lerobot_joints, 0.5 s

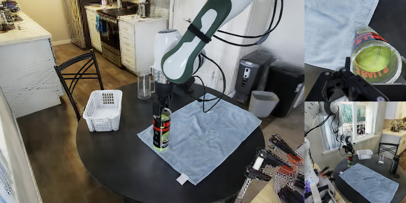R joints 13 39 6 -114 -3 153 -5, 564 200 240, -1 2 -100, -45 89 2, 76. Camera 63 635 744, 67 -51 -55, -60 -80 1
{"j1.pos": 13.5, "j2.pos": 39.5, "j3.pos": 5.7, "j4.pos": -113.8, "j5.pos": -3.3, "j6.pos": 153.2, "j7.pos": -4.6, "grip.pos": 86}

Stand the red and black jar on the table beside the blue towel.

{"j1.pos": 20.5, "j2.pos": 40.5, "j3.pos": 5.2, "j4.pos": -111.1, "j5.pos": -5.7, "j6.pos": 151.6, "j7.pos": -0.5, "grip.pos": 41}
